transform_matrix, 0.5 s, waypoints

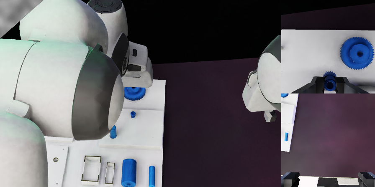R 325 -255 303, -4 0 -100, -1 -100 0, 78. L 614 53 56, 0 0 -100, -19 -98 0, 14. Camera -113 78 968, 61 -8 -79, -13 -99 0
right matrix: 0.999 -0.013 -0.035 0.325 -0.013 -1.000 -0.002 -0.255 -0.035 0.002 -0.999 0.303; gripper: 0.078
left matrix: 0.983 -0.186 0.005 0.614 -0.186 -0.983 -0.002 0.053 0.005 0.001 -1.000 0.056; gripper: 0.014

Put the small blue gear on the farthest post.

left matrix: 0.982 -0.188 0.001 0.668 -0.188 -0.982 0.000 0.127 0.001 0.000 -1.000 0.065; gripper: 0.000
